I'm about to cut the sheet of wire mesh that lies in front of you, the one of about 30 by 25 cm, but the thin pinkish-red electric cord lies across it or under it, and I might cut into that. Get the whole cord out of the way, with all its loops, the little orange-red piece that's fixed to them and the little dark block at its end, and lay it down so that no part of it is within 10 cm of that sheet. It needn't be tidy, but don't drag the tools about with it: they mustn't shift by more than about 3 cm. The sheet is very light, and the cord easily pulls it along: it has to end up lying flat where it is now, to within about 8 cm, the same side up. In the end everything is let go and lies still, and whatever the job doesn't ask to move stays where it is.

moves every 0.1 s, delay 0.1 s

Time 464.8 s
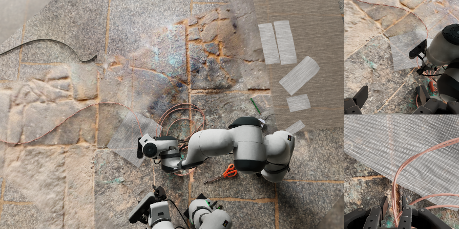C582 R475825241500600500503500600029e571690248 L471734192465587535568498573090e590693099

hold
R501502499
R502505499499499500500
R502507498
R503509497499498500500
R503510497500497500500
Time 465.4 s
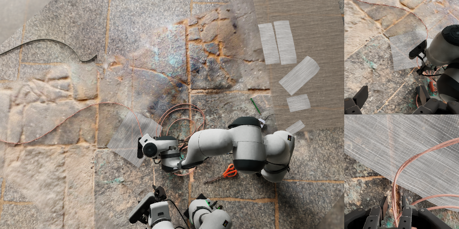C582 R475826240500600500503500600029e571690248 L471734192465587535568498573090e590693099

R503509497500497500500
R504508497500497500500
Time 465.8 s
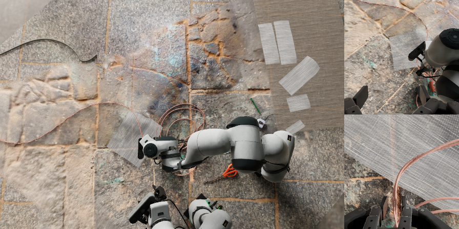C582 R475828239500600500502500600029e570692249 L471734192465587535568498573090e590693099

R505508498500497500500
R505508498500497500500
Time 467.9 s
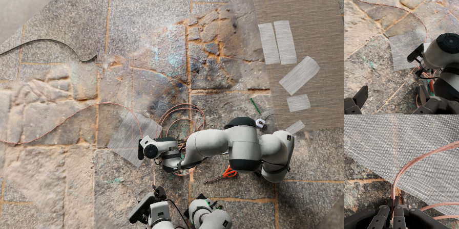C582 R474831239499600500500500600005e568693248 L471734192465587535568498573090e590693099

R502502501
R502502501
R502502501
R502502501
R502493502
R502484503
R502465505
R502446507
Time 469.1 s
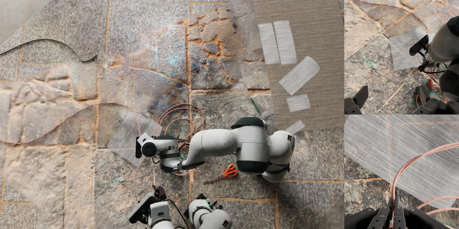C582 R472812244498600502502499600005e576685247 L471734192465587535568498573090e590693099

R518421524498499498495
R521428531498498498495
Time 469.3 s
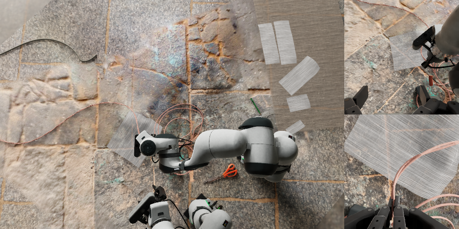C582 R473801247498600502502498600005e581681246 L471734192465587535568498573090e590693099

R525438540497498498495
R527445545497498498495
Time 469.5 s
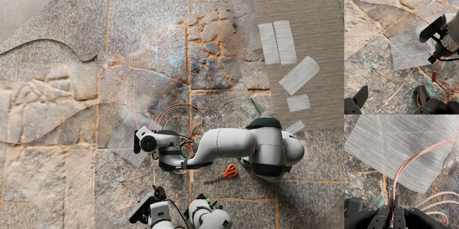C582 R475792254498600503502497600005e586678246 L471734192465587535568498573090e590693099

R527456544497498498495
R526464540497498498495
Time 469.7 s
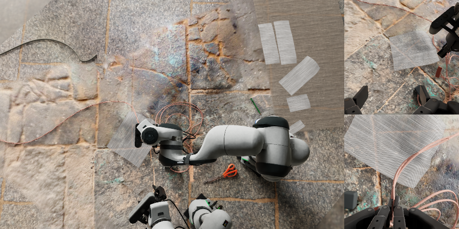C582 R478786263498600503502497600005e590676247 L471734192465587535568498573090e590693099

R524470535497498498495
R523472533497498499495
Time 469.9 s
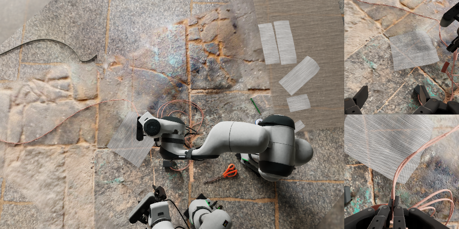C582 R480783270499600503502497600005e592674248 L471734192465587535568498573090e590693099

R522473530497498499495
R521473526497498499495
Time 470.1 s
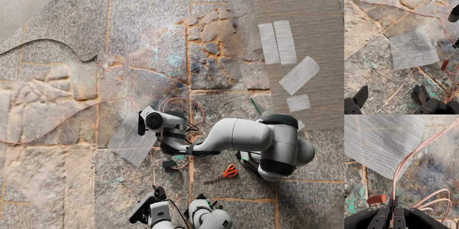C582 R482781276499600503502497600005e594674249 L471734192465587535568498573090e590693099

R519475520497498499495
R517477514496498499495
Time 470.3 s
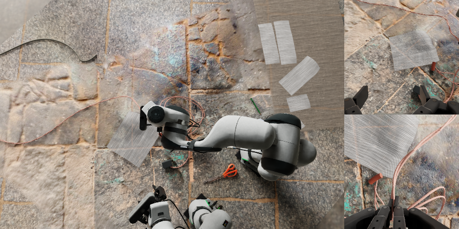C582 R484779282499600503502497600005e595673249 L471734192465587535568498573090e590693099

R515479509496498499495
R513481506496498499495
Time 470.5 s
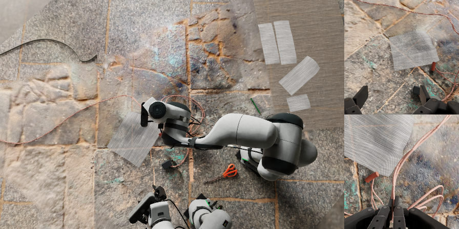C582 R486777285499600503502497600005e595673249 L471734192465587535568498573090e590693099

R512482503497497499495
R511483502497497499495
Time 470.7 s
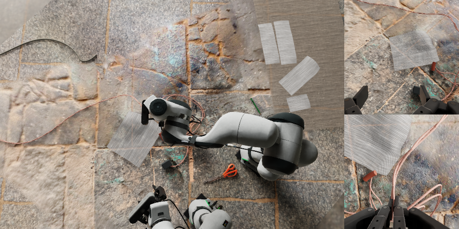C582 R486777287499600503502497600005e596673250 L471734192465587535568498573090e590693099

R511483501497498499495
R512483501497498499495
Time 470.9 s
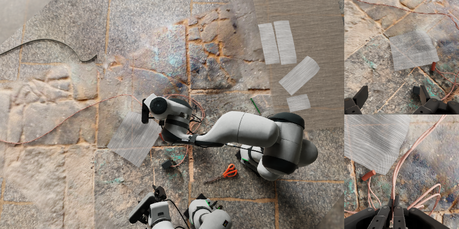C582 R487776288499600503502497600005e596673250 L471734192465587535568498573090e590693099

R512483502497498499495
R511484500496498499495
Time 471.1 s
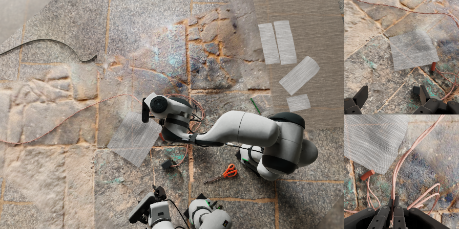C582 R487776289499600503502497600005e596673250 L471734192465587535568498573090e590693099

R510484497496498500495
R509485495496497500495
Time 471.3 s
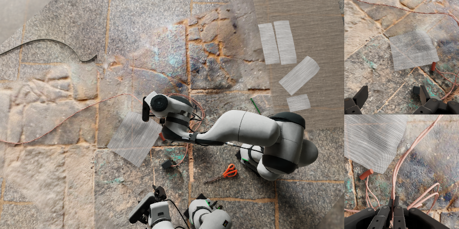C582 R487775290499600503503497600005e596673250 L471734192465587535568498573090e590693099

R509486493497497500495
R509487493497498499495
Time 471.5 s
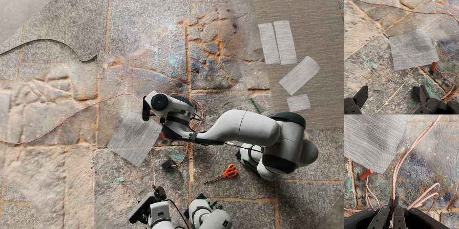C582 R487775290499600503502498600005e596673250 L471734192465587535568498573090e590693099

R509487492497498499495
R508488494497498500495
